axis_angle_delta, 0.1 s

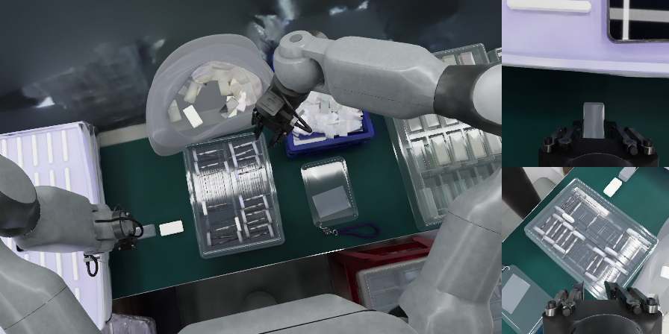R 426 -91 204, -18 22 -96, 76 65 0, 34. L 299 281 21, 0 1 -100, 100 0 0, 31. Camera 171 -5 1231, 19 -4 -98, -21 -98 0

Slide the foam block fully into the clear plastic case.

right position: -3.5 5.9 -0.4; rotation: 0.42 0.35 -0.84 8.3; gripper: 3.9
left position: 0.0 0.0 0.0; gripper: 1.9
